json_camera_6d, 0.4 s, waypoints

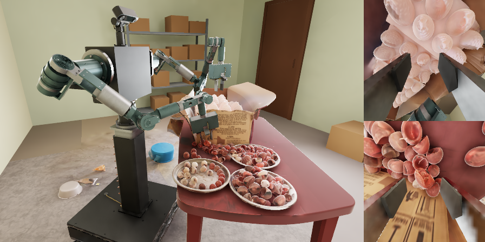R 144 101 1183, 19 83 53, -97 25 -4, 50. L 238 -208 1303, 0 94 34, -82 19 -53, 40. Camera 578, 0 -94 -34
{"right": {"position": [0.144, 0.101, 1.183], "rotation": [0.168, 0.504, -0.847, -0.968, 0.247, -0.044], "gripper": 0.050}, "left": {"position": [0.238, -0.208, 1.303], "rotation": [0.569, 0.284, -0.772, -0.823, 0.194, -0.535], "gripper": 0.040}}

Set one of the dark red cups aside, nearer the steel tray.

{"right": {"position": [0.147, 0.124, 1.197], "rotation": [0.171, 0.505, -0.846, -0.968, 0.246, -0.049], "gripper": 0.050}, "left": {"position": [0.238, -0.208, 1.303], "rotation": [0.569, 0.284, -0.772, -0.823, 0.194, -0.534], "gripper": 0.040}}
